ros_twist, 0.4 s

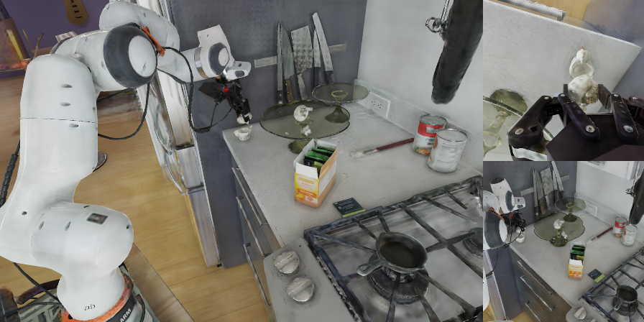R 676 314 95, 23 -7 -97, 18 98 -3, 48. Camera 38 -491 576, 50 67 -55, 75 -65 -10

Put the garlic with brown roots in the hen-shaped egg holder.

twist: {linear: {x: 0.000, y: 0.000, z: -0.039}, angular: {x: 0.01, y: 0.01, z: -0.01}}
gripper: {position: 0.008}
